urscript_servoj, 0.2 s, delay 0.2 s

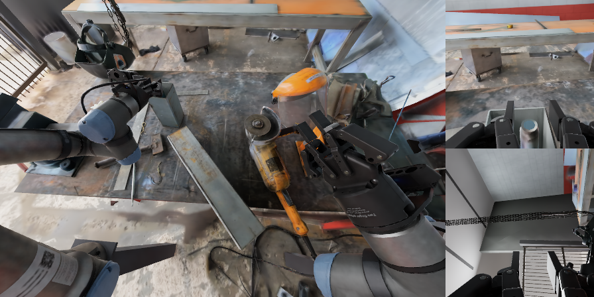R joints 11 -91 -138 81 25 67, 305 -122 442, 81 53 22, 12 22 -97, 30. L joints -93 -109 -127 41 88 2, 632 326 271, 96 -9 -26, -10 -99 -3, 38. Camera 129 8 655, 49 7 -87, 7 -100 -3
servoj([0.1887, -1.5924, -2.4107, 1.4096, 0.4442, 1.1675]) # right
rq_move(168) # right
servoj([-1.6207, -1.8976, -2.2178, 0.7099, 1.5315, 0.0294]) # left
rq_move(144) # left

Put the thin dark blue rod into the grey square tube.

rq_move(166) # right
servoj([-1.4156, -1.6747, -2.1876, 0.1881, 1.2985, 0.3736]) # left
